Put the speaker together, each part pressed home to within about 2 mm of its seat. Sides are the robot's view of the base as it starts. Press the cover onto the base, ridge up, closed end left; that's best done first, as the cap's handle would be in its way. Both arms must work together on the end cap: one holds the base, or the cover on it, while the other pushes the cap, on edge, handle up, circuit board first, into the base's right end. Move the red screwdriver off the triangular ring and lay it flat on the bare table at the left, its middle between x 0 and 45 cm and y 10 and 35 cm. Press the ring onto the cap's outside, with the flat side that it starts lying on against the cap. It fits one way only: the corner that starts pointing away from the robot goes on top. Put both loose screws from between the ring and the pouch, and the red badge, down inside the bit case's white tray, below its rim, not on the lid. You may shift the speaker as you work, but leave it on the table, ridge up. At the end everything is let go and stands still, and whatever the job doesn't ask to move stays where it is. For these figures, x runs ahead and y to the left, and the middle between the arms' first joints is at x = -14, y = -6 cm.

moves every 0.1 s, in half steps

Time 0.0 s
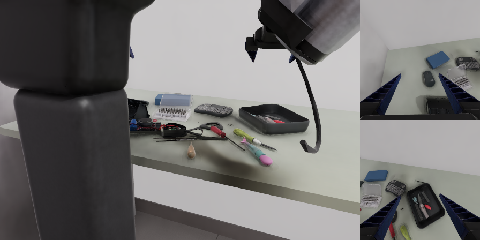C519 R570528461512560579599501485104e550499345 L446530514544559568584500446104e392524421

R490502499497506504481
R479502500497514506481
R460502502494522510488
R446502502494530515500
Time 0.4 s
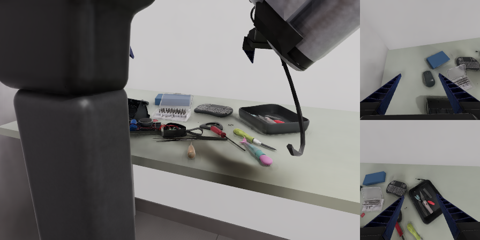C519 R566529460520564574595506470086e548502349 L446530514544559568584500446104e392524421

R441500505494530515500
R441500505493530516500
R441500505493530516500
R439500506493530516500
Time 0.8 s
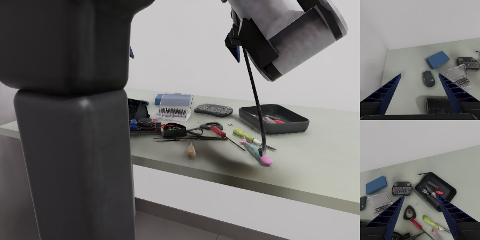C519 R555530460529571564584514447085e545508362 L446530514544559568584500446104e392524421

R442502502493530516500
R443500504493530516500e493506577
R443502504493530516500e529472573
R446502505492530514500
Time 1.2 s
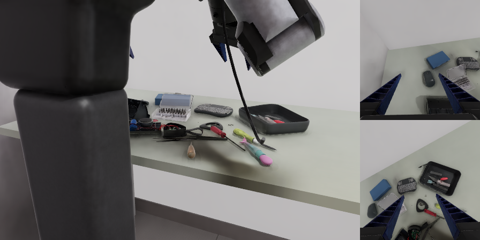C519 R543531460533578552566520428085e546505378 L446530514544559568584500446104e392524421

R450506500491530512500
R453504498488532511500e575368591
R451504498488532511500e539388595
R455500502491530509500
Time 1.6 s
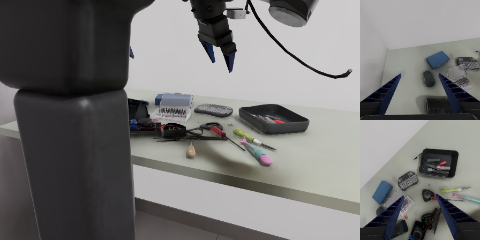C519 R532533459535586538544521413085e559484395 L446530514544559568584500446104e392524421

R449506503492530514500
R443510504494530517500
R439512506494530517500
R437516505494530517500e470488549
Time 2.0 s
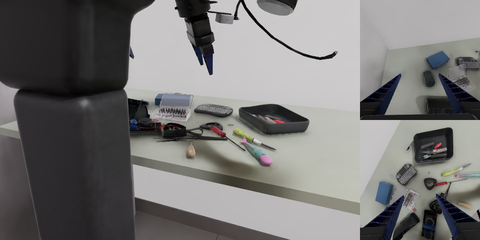C519 R520535460531592526520520404085e554479406 L446530514544559568584500446104e392524421

R434518509495528519500
R432520510497526520500
R457514505499518514500
R456516504499516514500e492486518
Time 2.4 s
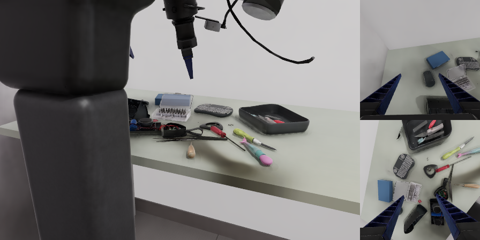C519 R510538461524595520504520402085e549481412 L446530514544559568584500446104e392524421

R440520508499522519500e488484523
R455516509500516512500
R451520507499516514500
R441524510501520518500e484502513
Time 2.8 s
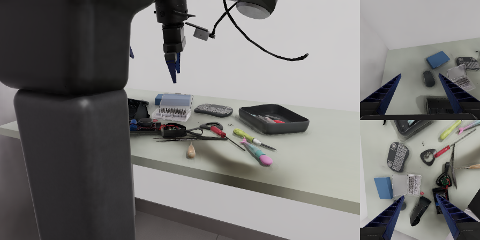C519 R497543462514598517485519403085e545481416 L446530514544559568584500446104e392524421

R446522509501518518500e490492515
R448520508500516516500
R439524509501520518500
R445524508500516516500
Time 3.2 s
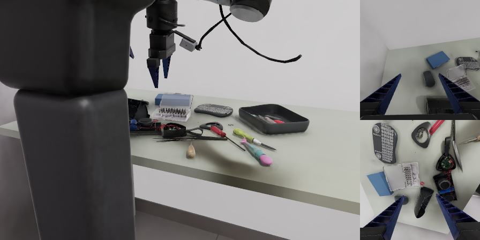C519 R487546464505598517472517406085e542482418 L446530514544559568584500446104e392524421

R445524508500516516500e482514505
R438526512502522520500e480518504
R445522508502518515500
R453520506501514513500
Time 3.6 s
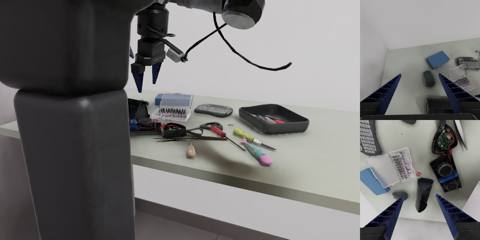C519 R474551466494598518457513411085e538487418 L446530514544559568584500446104e392524421

R456518506501514513500
R462518505500514512500
R468516504499510510500
R474512503500508509500
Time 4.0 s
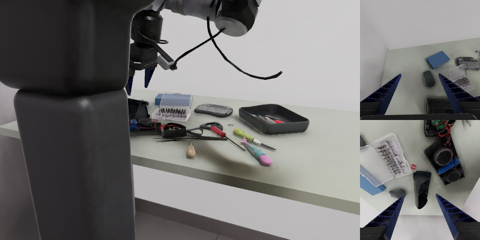C519 R466554468488597519448510415085e534491418 L446530514544559568584500446104e392524421

R479510503501506506500
R482508501500504504500
R485506502500504504500
R488506502500506504500
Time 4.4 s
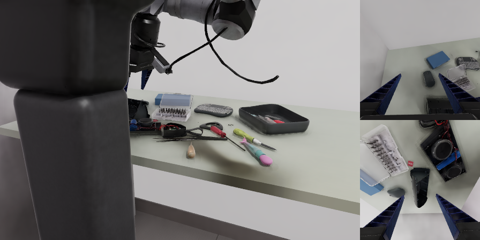C519 R463556468485597520445508417085e533492418 L446530514544559568584500446104e392524421

R488506502500504504500
R489506501499504503500
R491506500
R493504499
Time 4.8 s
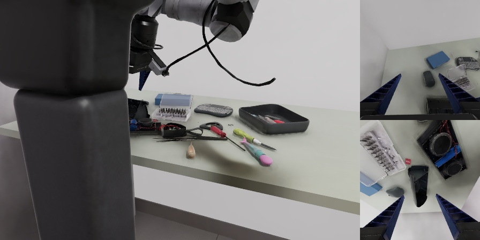C519 R461556468483597520443507418085e532494418 L446530514544559568584500446104e392524421

hold
hold
hold
R499516503
R497530506499500503500
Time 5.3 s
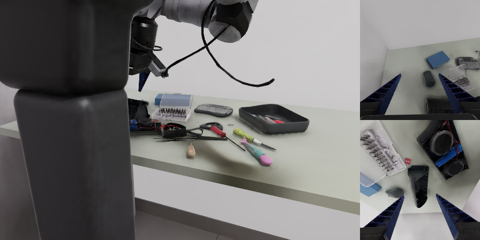C519 R460558469483597520443507418085e531494417 L446530514544559568584500446104e392524421

R493550508
R493558513
R495544507
R497534506
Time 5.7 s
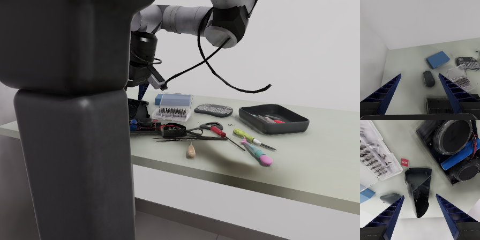C519 R459567471482596520443506418085e529497416 L446530514544559568584500446104e392524421

R492532507
R493534504
R496528505
R499516503
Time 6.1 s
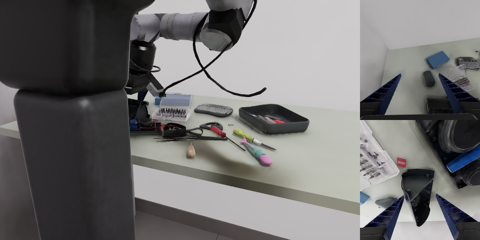C519 R458573472482596520443506418085e526499416 L446530514544559568584500446104e392524421

R498512501
R497512502
R497514502
R497514504
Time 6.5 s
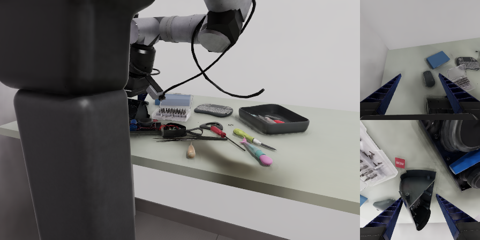C519 R458575473482596520443506418085e525500416 L446530514544559568584500446104e392524421

R498510501
R498510501
R497510502e499492507
R498508501e501492506
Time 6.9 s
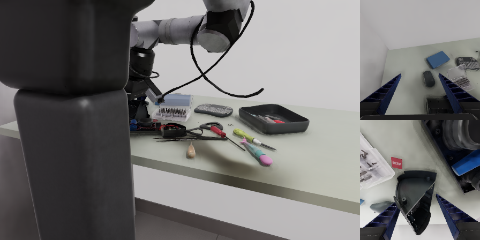C519 R457578473482596519443506418085e524500416 L446530514544559568584500446104e392524421

hold
R504500503502500499460
R503500501502500499460
R500500500500500500460
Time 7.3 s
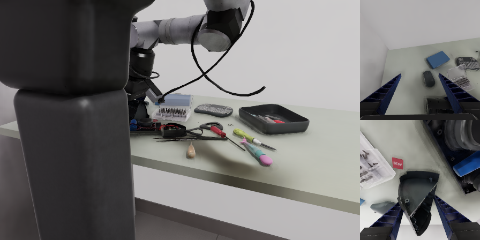C519 R457578473483596520443507418070e524499417 L446530514544559568584500446104e392524421

R500500500500500500460
R500500500500500500460
R500500500500500500460
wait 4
R500488500 L502500495497502499500
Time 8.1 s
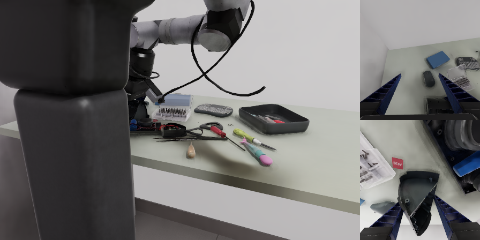C519 R457578473483597520443506418070e525499417 L446530514544559568584499446104e391523421

R500476500 L504502486495506496500
R499458503 L504502479492508493500e452490513
R499446503 L503504473489510492500e436486517
R500446504507494501490 L506504469489514492500
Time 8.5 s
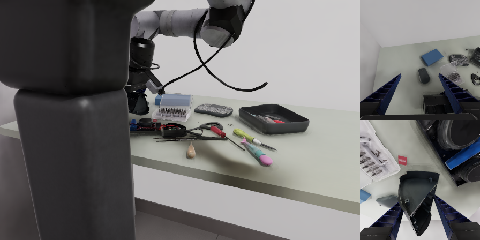C519 R457571473483597519443506418070e526497418 L448531510551560562581492441104e385522423

R503454505513490499490 L506504469489512492500
R510466501519486497490 L502504471489512492500
R512472500525482495490 L504504470487512493500e461486508
R511478496529480495490 L502506471487510493500e459484509
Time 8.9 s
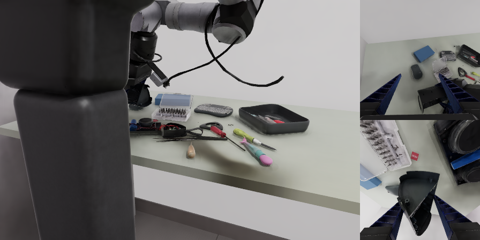C519 R460563474483593533452522415070e533495416 L450531502561562549573480435104e379520423

R512482493529478495490 L505506472489512492500
R511484491529478495490 L504506470488512491500
R514484492529478495490 L503506473489512492500
R511486491529478495490 L505506472487512493500
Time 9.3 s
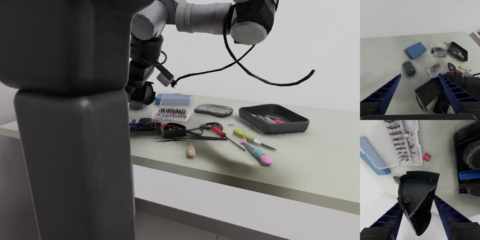C519 R463559474480584550467543416070e541495409 L452532496569562538565470430104e375519423

R513484495529478495490 L504506470486512492500
R511484491528478496490 L504504470486512492500
R515484494529478495490e533510445 L502506471487510493500
R514486492529478495490e532510441 L505506472489512492500
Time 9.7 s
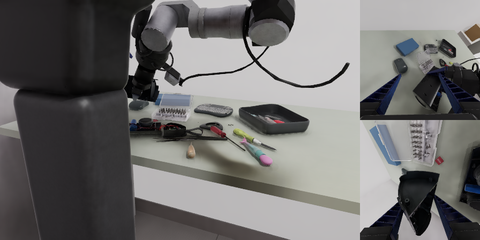C519 R466556474475574562481560422070e547495401 L453532490575560527558461428104e374518423

R515484494528480496490 L504506470489512492500
R515484494529478495490 L502508471487510493500
R515484494529478495490 L504506470486512492500
R516488491529480495490 L506506469486512492500
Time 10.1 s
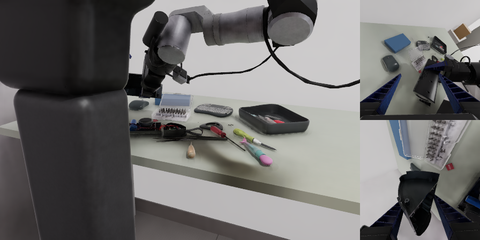C519 R469551473465558574496578437070e554494390 L455533483582556513547449428104e373518422

R515484494529480495490 L504506470487512493500
R518488495529480495490 L506506469487512493500
R520484498531480494490 L506506469486512492500
R520488496528480493490 L506504469488512491500
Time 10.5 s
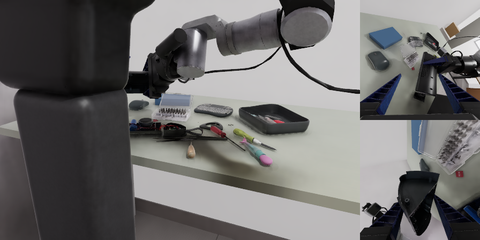C519 R471548472454542579508590457070e557495379 L457534476585552501537440429104e373518423

R521486497528480493490 L506506469488512491500
R522486499529480495490e486526437 L508506468486512492500
R522490499527484494490e478532439 L509506470487512493500
R517494502517492498490 L505502481493508495500
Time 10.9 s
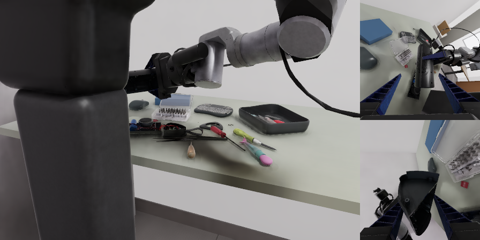C519 R474545471445529578517596476070e555499369 L458535471588547491529433431104e374518423

R513492502513494499490 L505502484493506495500e489494504
R510490501515490498490 L505502484493506495500e487494505
R510494501512492498490 L501506486494506497500
R510494501512494498490 L502502487495506496500
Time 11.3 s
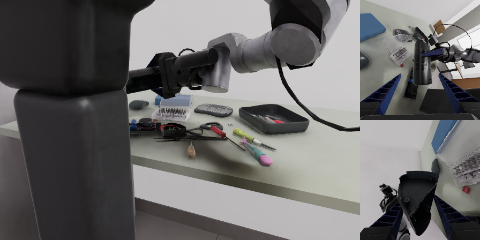C519 R476543471441522577519597486070e552502365 L459535468589543485523429433104e372518423

R504494500509494500490 L501502490
R507496501509494500490 L503502489496504497500
R507494501511494499490 L504502486495506498500
R507496501508496498490 L503502489495504498500e491496505
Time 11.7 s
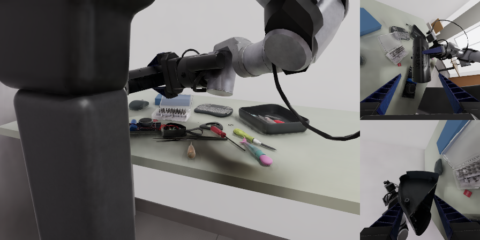C519 R477542471437517576520598495070e550504363 L459535466589541480519427435104e373518424

R504498503 L502500495e490494503
Re492508498
Re493506495
hold
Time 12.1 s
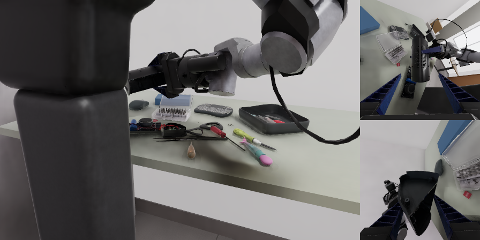C519 R477542471436516575521598496070e549504363 L459535465589541480519426435104e372517424

hold
hold
hold
hold
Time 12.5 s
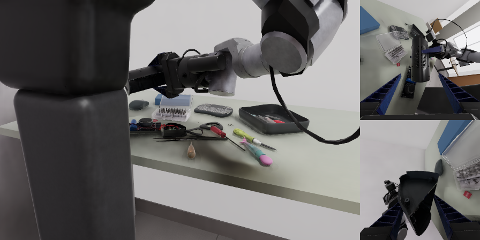C519 R477542471436516575521598496070e549504363 L459535465589541480519426435104e371517424

hold
hold
hold
L511504496
L523508492502500503500
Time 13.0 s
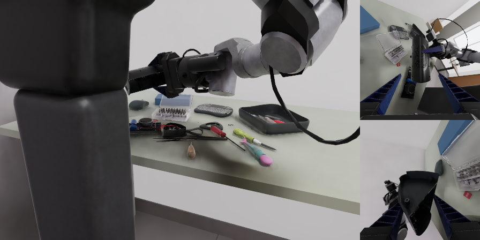C519 R477542471436516575521598496070e549504363 L460536465589542480520427435104e372517424

L541516487
L548516487504500503500
L535510490
L530506492
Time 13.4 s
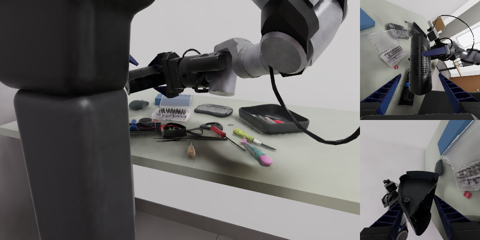C519 R477542471436516575521598496070e549504363 L468540463588544481521428434104e376519423

L529510495
L528510493
L520508496
L519506497
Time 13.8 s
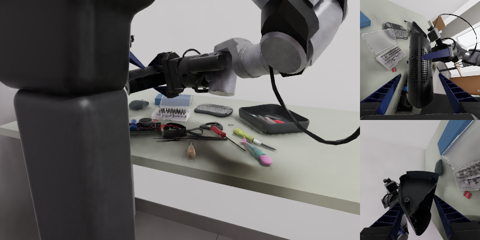C519 R477542471436516575521598496070e549505363 L472541462588544481521428434104e378520423

L515506498
L514504497e498498508
L512504498e495496507
L508504498
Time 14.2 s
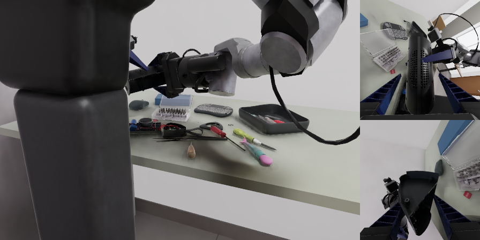C519 R477542471436516575521598496070e549505363 L475543461588544481521428434104e378520423

L509504500
L511504499
L509500500500500500460
L504498500500500500460
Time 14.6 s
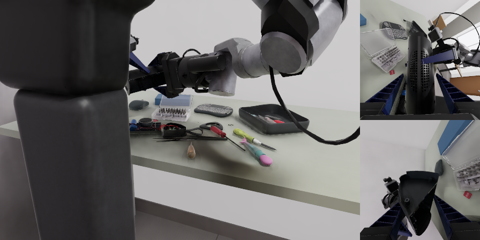C519 R477542471436516575521598496070e549505363 L476543461588544481521428434090e379520424

L503498501500500500460
L501500502500500500460
L501500502500500500460
L501500502500500500460
